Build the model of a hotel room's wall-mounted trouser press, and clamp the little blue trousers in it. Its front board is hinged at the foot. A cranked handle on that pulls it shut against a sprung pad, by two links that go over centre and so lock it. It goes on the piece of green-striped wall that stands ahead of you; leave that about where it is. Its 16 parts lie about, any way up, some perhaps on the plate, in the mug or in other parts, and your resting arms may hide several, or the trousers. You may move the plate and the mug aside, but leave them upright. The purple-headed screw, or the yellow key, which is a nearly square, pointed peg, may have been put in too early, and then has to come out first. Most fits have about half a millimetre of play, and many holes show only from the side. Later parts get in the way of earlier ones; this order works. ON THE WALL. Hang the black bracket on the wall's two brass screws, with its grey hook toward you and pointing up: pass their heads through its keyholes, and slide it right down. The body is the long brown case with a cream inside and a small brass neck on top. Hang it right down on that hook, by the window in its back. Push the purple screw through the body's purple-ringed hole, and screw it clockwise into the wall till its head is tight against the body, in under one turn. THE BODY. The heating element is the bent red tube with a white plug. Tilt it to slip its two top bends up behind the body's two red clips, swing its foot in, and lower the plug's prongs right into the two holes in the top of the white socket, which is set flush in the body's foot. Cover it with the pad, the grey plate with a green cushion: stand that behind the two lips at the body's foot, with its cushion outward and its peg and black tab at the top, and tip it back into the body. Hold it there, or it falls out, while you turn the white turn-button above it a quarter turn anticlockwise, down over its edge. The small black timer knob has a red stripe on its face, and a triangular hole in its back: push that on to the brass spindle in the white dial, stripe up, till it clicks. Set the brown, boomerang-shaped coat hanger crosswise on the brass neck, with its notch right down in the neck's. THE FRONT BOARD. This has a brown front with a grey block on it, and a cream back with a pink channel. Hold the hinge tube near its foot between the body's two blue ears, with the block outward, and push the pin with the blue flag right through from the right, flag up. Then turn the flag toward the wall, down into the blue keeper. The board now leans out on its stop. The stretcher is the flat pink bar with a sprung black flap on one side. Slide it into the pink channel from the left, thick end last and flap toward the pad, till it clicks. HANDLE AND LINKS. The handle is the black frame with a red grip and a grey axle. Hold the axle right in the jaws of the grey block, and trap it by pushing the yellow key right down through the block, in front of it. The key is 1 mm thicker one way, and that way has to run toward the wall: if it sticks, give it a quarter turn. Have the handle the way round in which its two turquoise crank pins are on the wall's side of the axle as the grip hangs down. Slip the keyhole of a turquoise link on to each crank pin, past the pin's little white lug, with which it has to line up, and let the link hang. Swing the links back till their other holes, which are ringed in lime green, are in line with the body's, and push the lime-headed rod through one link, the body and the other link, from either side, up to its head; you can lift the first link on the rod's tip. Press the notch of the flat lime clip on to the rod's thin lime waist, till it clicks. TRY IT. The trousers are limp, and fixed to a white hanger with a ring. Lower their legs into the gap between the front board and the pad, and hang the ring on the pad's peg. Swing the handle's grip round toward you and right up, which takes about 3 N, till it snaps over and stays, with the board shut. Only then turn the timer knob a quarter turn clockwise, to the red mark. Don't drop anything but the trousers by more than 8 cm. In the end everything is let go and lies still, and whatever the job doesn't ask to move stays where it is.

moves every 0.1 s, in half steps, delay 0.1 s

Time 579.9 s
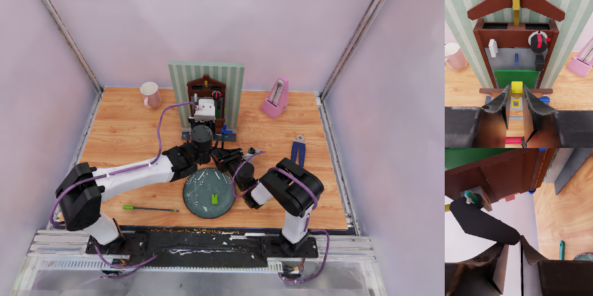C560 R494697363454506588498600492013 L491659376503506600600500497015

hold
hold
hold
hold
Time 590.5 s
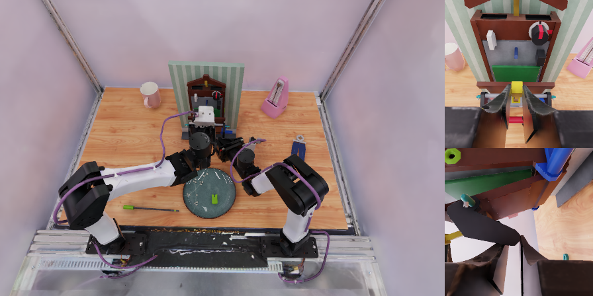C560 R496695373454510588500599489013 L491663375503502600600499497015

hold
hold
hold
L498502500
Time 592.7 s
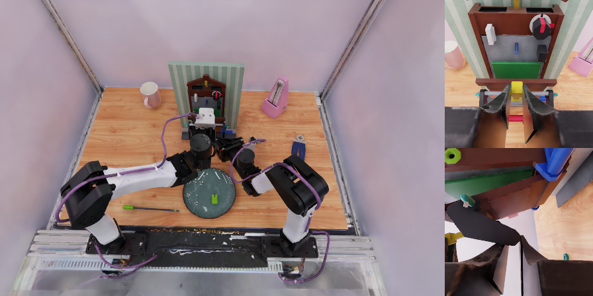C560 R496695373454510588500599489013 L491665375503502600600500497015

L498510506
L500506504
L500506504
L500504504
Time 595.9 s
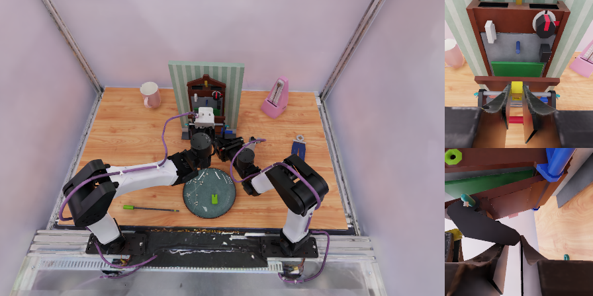C560 R496695373455510589500599489013 L490667377502503600600499498015

L500548500
L500548500498500506490
L502554502494502506490
L502558506492504506490
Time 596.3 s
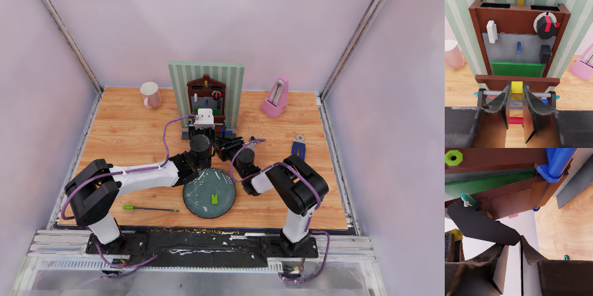C560 R496695374455509589500599489013 L490667377501500600600497499015

R500502496 L502560506490506507490
R500502496 L502560504490506507490
R500502496 L502560504490506507490
R500502496 L502560504490506507490
R500502496 L502560504490506507490
R500502496 L502560504490506507490
R500502496 L502560504490506507490
R500502496 L502560504490506507490
R500502496 L502560504490506507490
R500502496 L502566506488508507490
R500502496 L502572508484508507490
R500502496 L502572508484508507490
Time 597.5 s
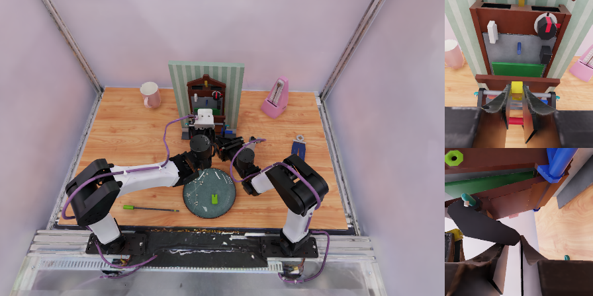C560 R496695374455509589500599489013 L490667377500500600600496500015

R500502496 L504572508484510507490
R500502496 L504572506484510509490
L504572506485510511490
R500502496 L504572506485510511490
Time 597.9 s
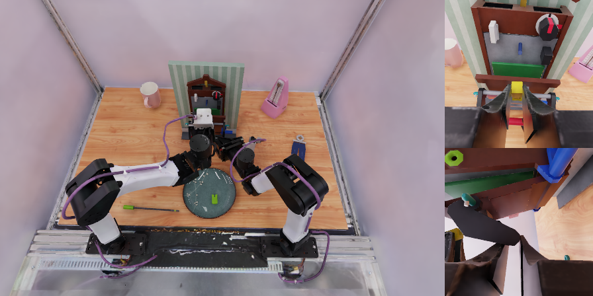C560 R496695374455509589500599489013 L490667378500500600600495500015

R500502496 L504572506485510511490
R500502496 L504572506485510511490
R500502496 L504572506485510511490
R500502496 L504572506485510511490
L504578508483510511490
R500502496 L505584510481512511490
L505584510479512511490
R500502496 L507584510479512511490
R500502496 L506586508479512513490
R500504496 L506586506479512513490
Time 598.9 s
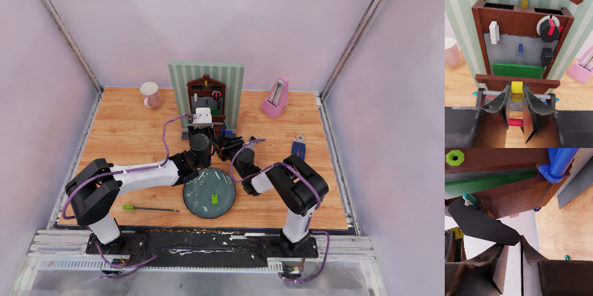C560 R496694374455509589499599490013 L490667378500500600600493500015

R500504496 L506586506481512515490
R500504496 L506586506481512515490
R500504496 L506586506481512515490
R500506496 L506586506479512515490
R500506496 L506586506479512515490
R502504500 L508572500483512515490
R502502504500498500490 L508558496487510515490
R502502504 L508558496487510515490
L508548494489510515490
R496502500 L508538492491510515490
R496502500 L507532490493508514490
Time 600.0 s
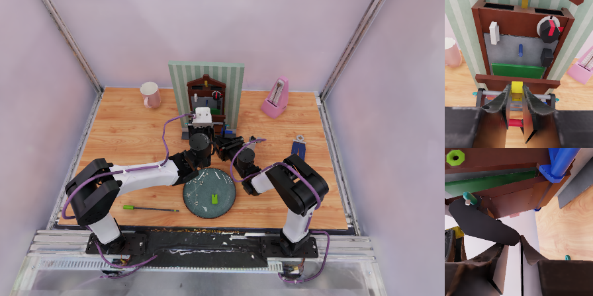C560 R496694374455509589499599490013 L490667378500500600600493500015

R496502500 L507532490493508514490
R496502500 L505526490493506514490
L502520492495506512490
L501514490497504512490
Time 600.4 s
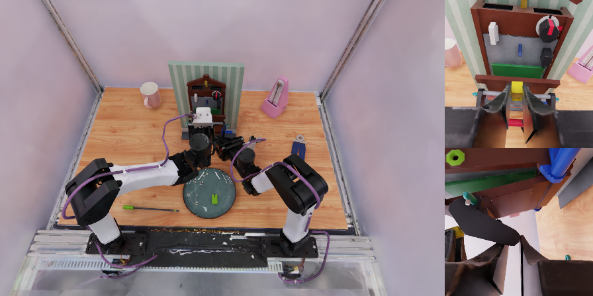C560 R496694374454508588499600490013 L490667378500500600600494500015

L501508488497504512490
L501504488499504510490
L501504490498504508490
L501506490498504506490
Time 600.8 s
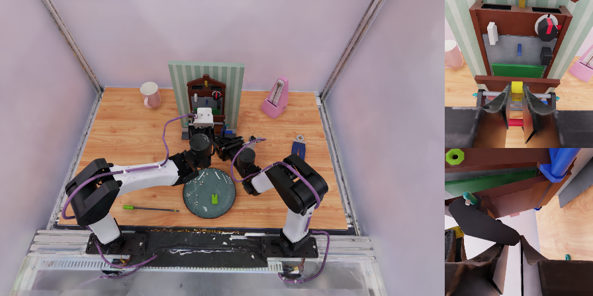C560 R496694374453508588499600490013 L490667378501500600600496499015

R500502504 L501506490498504506490
R502502504 L501506490498504506490
L501504490498504506490
L499504490
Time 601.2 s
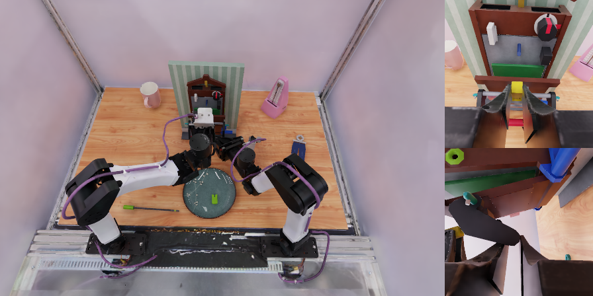C560 R495694374453508588499600490013 L490667378501500600600497499015

L499504490
L500506492
L500504494
L500504496
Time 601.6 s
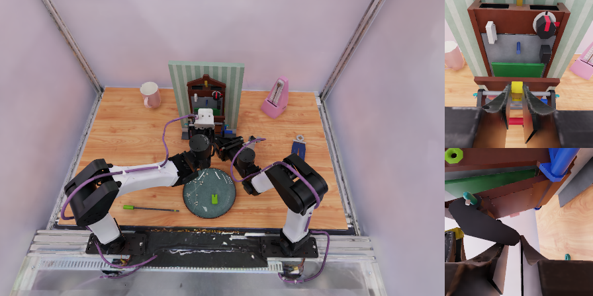C560 R495694374453508588499600490013 L490667377502500600600499498015

L500504496
L498508498
L498514502498500502490
L496520502
L496524504496498502490
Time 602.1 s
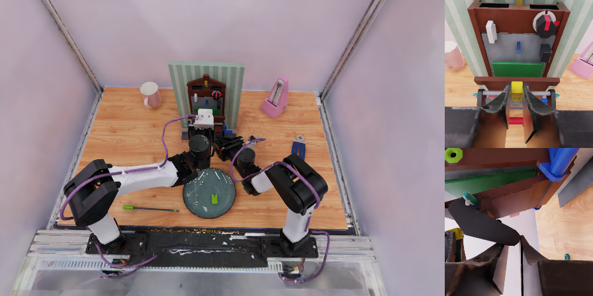C560 R495694374453508588500600490013 L490667377502500600600499498015

L496530506
L498534506494498504490
L498540506494498504490
L498544508492498506490
L498550508492498506490
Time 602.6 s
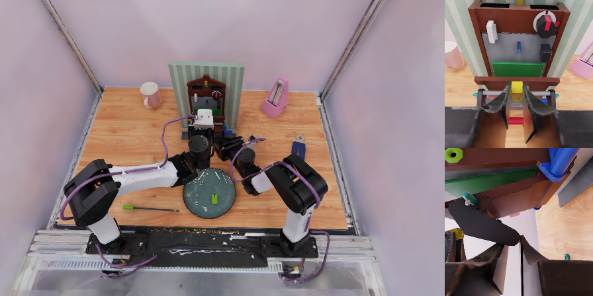C560 R495694374453508588500600490013 L490667377502500600600498498015

L499554510492498506490
L499554510492498506490
L499554510492498506490
L499554510490498509490
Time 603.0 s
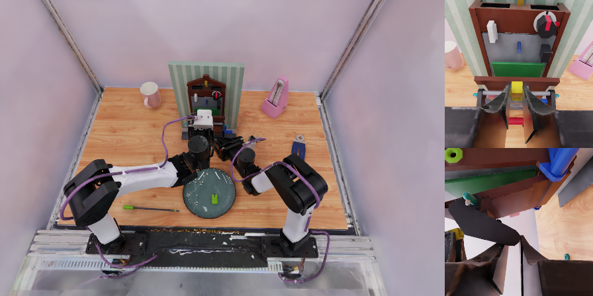C560 R495694374453508588500600490013 L490667377502499600600498498015

L499554510490498509490
L499554510490498509490
L499554510490498509490
L498550508490498509490
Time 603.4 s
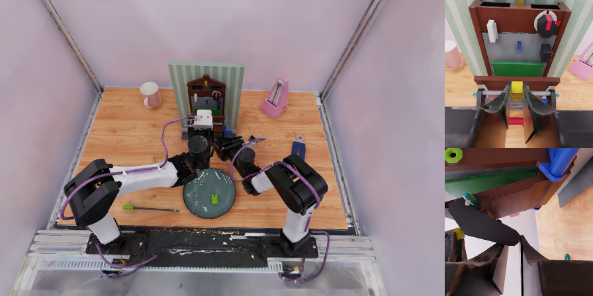C560 R495694374453508588500600490013 L490668378502500600600498498015

L498540504492498506490
L498522502496498504490
L496510500
L496510498
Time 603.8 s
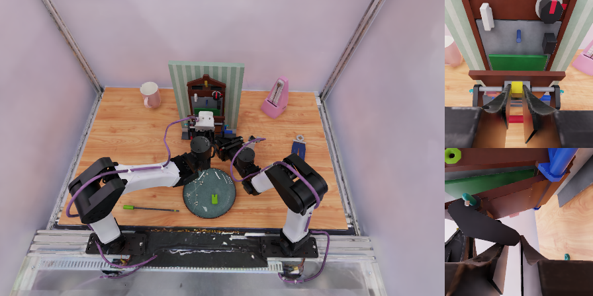C560 R495695374453509588499599490013 L490672378502502600600500498015

L498508500
L498508500
L498508500
L498508500
L500504500500500500515
L500500500500500500515
L502500500500500500514
L502492502
L500492502
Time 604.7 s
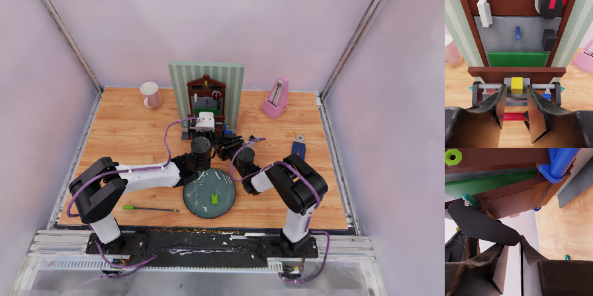C560 R495695374453509588499599490013 L490673378503503600600500497029

L500492502
L502492502
L500492502
L500492502
L502492502
L502492502
L502492502
L502492502
L500492502
L502492502
L502492502
L500492502
L500492500
L500492500
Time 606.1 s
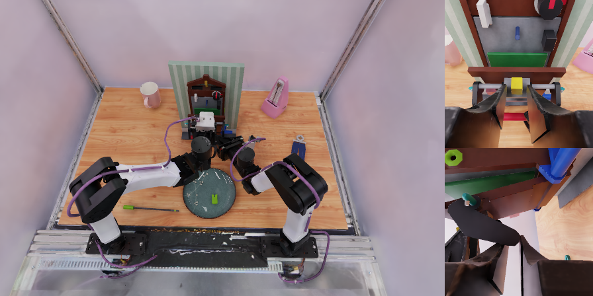C560 R495694374453509588499599490013 L490673378503503600600500497029

L500494500
L500494500
L500494500
L500494500
L500494500
L500494500
L500494500
L500494500
L501484482
L502472466
L501460452
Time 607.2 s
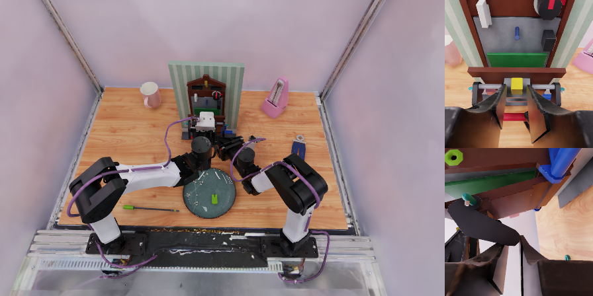C560 R495694374453509588499599490013 L491673378503503600600501497029

L497446442
L476430437504502494500
L462422432504502494500
L432434440504508496500
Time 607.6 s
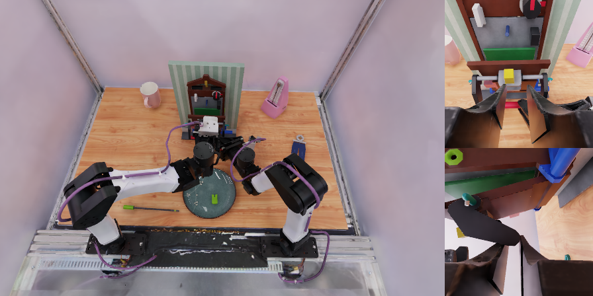C560 R495694374453509588499599490013 L493669370506504600600502494029

L415446449504512496500
L407464457502516498500
L408478475504522500500
L407488491504526500500
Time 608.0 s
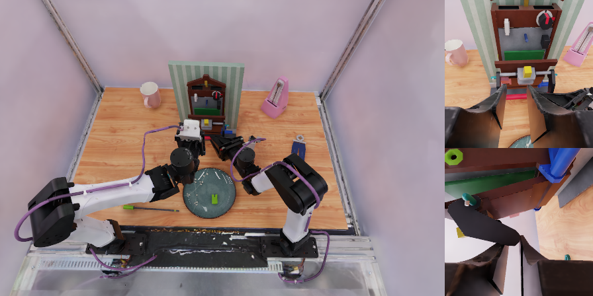C560 R495694374453509588499599490013 L482660362511502599599499489029

L408502497504530502500
L416508501504536504500
L424508500504540502500
L428512502506542502500
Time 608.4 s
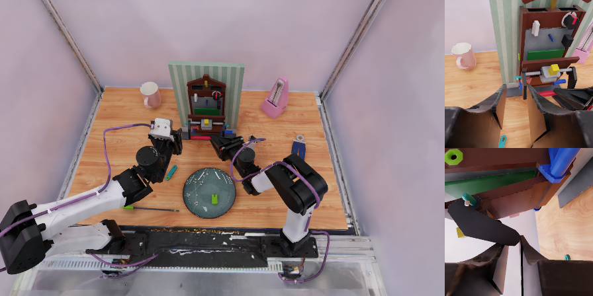C560 R495694374453509588499599490013 L464660363520501598598498480029

L462510496504536502500
L468512494504538502500
L466510494504540502500
L442514499506540502500
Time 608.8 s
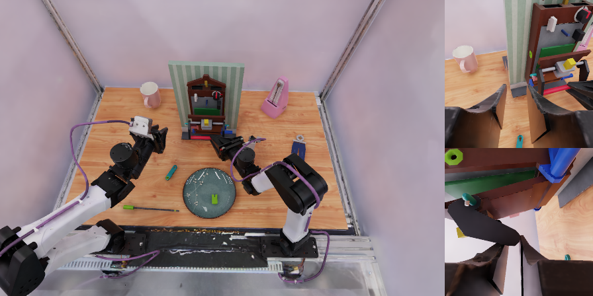C560 R495694374453509588499599490013 L453662365532500595595499468029

L458506494506532500500
L471502488508538500500
L477498483510540499500
L461498488510538499500
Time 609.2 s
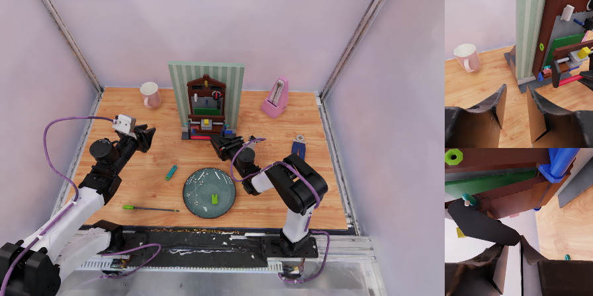C560 R495694374453509588499599490013 L442665367541502591591499459029

L461494490512532499500
L493490486510532499500
L499490484510528499500
L497486484510524497500
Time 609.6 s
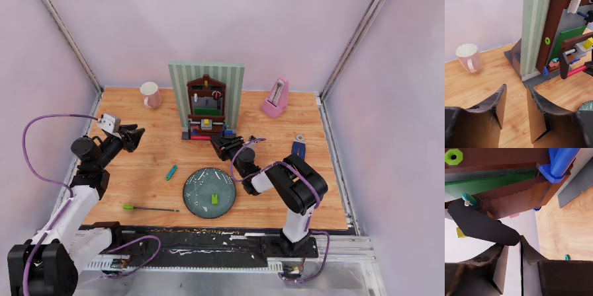C560 R495694374453509588499599490013 L434667367550501587587499450029

L487486489510518497500
L485488491508516498500
L489488491508514500500
L489486491510512499500
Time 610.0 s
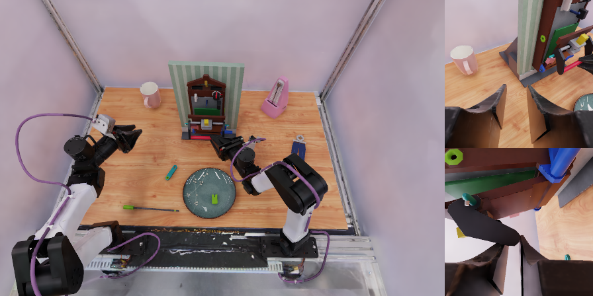C560 R495694374453509588499599490013 L431667366556500583583498444029

L488484493510512499500
L488484493510510499500
L492486494508508500500
L498482494508506500500
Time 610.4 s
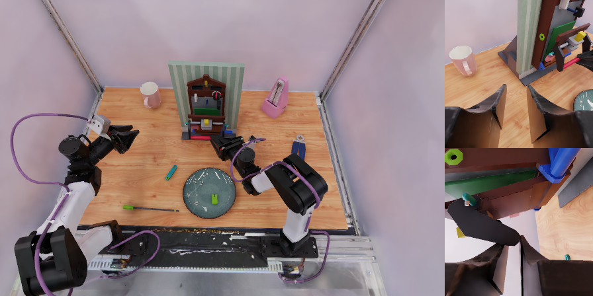C560 R495694374453509588499599490013 L429667366559500581581498441029

L502482496508504500500
L498484498508502500500
L496484498508500500500
L496484498508500500500
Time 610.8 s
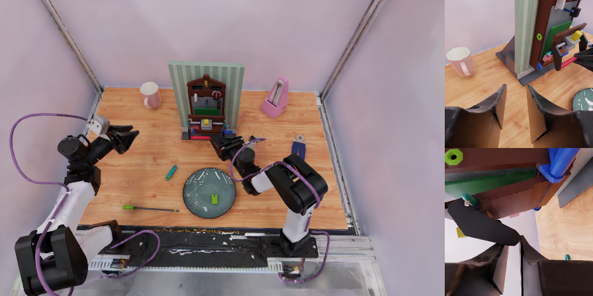C560 R495694374453509588499599490013 L429667365561499579579499439029

L496488498506500500500
L498492498
L500496498
hold
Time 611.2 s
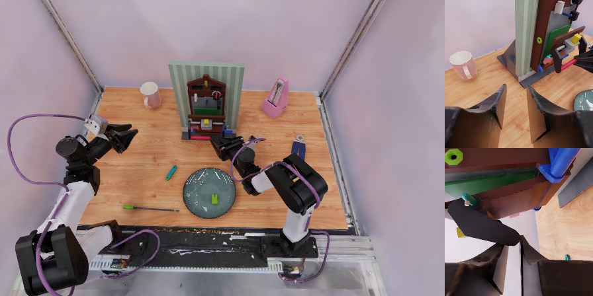C560 R495694374453509588499599490013 L429665365561496579579500439029

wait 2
R498502494496500500490
R497504488492500500490
R499504482488498501490
R501506484486500501490
R499506484488500501490
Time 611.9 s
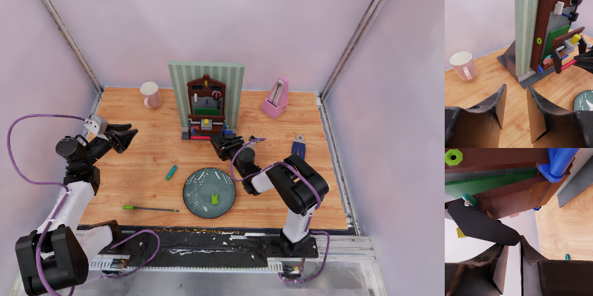C560 R496694374453510588499599489013 L429665365561496579579500439029

R499506486492500500490
R499506488494500500490
R499506488494500500490
R499506488494500500490 L500504500
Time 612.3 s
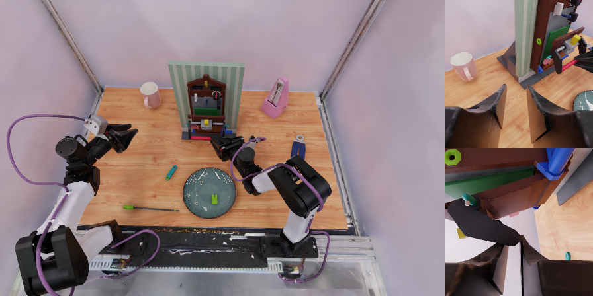C560 R496694373453511588499599487013 L429664365561496579579501439029

R499506490 L500504500
R500506494 L500504500
R500504498 L500504500
R500504498 L500504500
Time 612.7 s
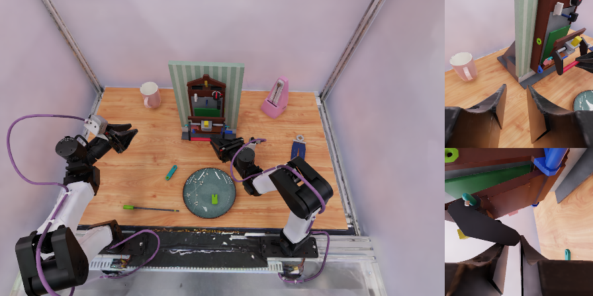C560 R496695372453513587499599485013 L429664365561496579579501439029

R500504500
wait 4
R500502500500500500527
R500500500500500500527
R500500500500500500524
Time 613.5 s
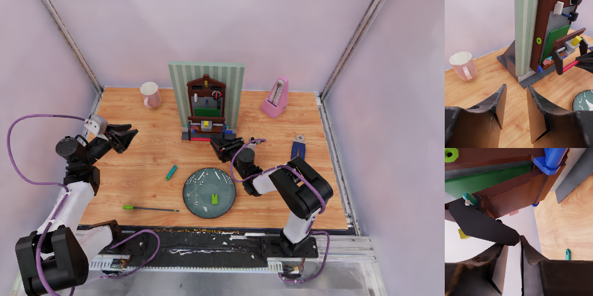C560 R495693372453511588497599486025 L429665365561496579579500439029

R500518498496500494500
R500528500492500492500
R500528500492500492500
R502528500492500492500
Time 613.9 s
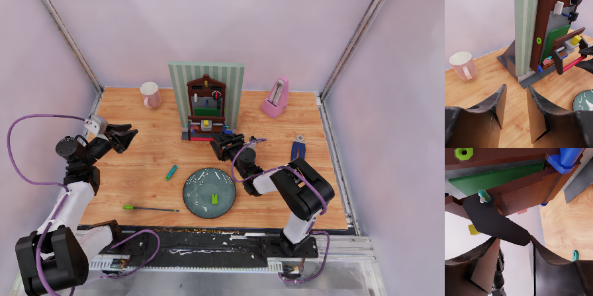C560 R495691372453509588495599488039 L429665365561496579579500439029

R502526500494500492500
R500522500494500494500
R500518500496500496500
R500516500
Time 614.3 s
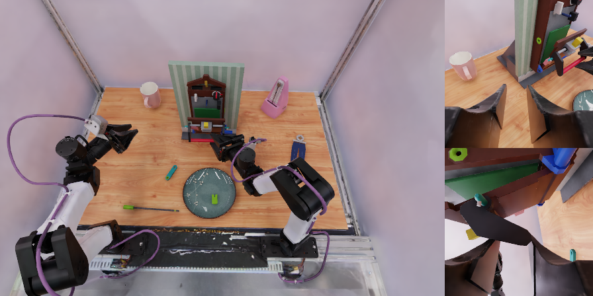C560 R495692372453511588497599486039 L429665365561496579579500439029

R500514500
R500514500
R500512500
R500510500
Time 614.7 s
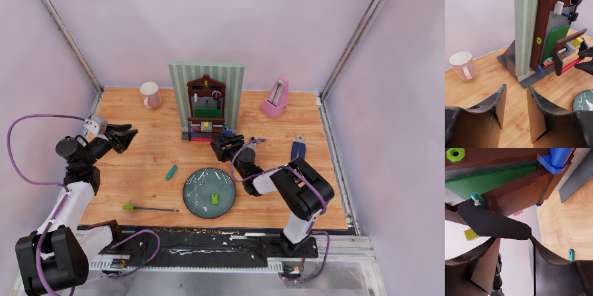C560 R495693372453512588497599485039 L429665365561496579579500439029

R500506500
hold
hold
hold
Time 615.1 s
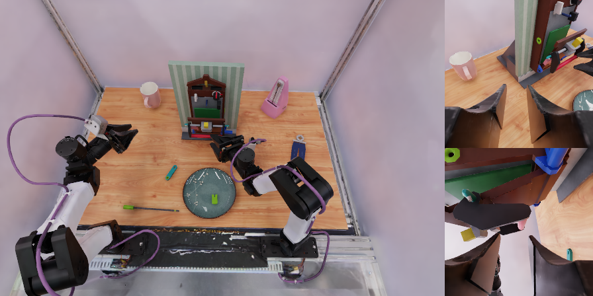C560 R495694372453513588498599485039 L429665365561496579579500439029

hold
hold
hold
hold
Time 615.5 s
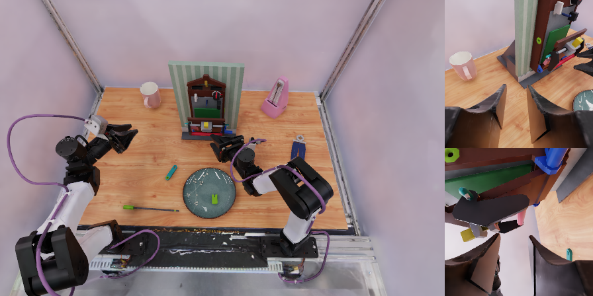C560 R495694372453513587498599485039 L429665365561496579579500439029

R507498486
R514496473
R522494461
R525482454
R526470456506500504500
R526470456506500504500
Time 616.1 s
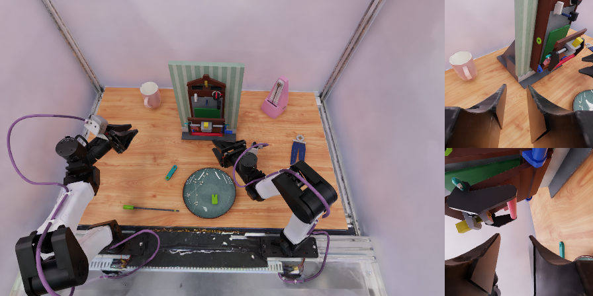C560 R498696367453515587499598482039 L429665365561496579579500439029

R541478450500504498500
R557482443496506496500
R573484440489508489500
R581496445483510483500
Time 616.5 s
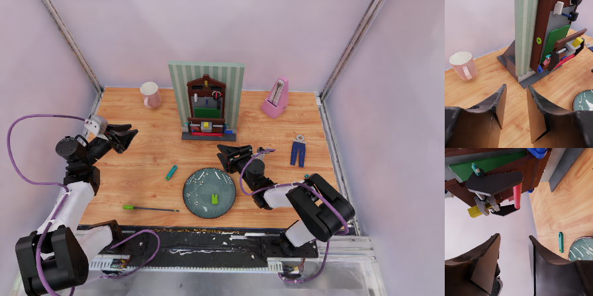C560 R503692359453515587500599483039 L429665365561496579579500439029

R585514453475512477500
R594536459464516472500
R600558460456516464500
R584566465456512466500
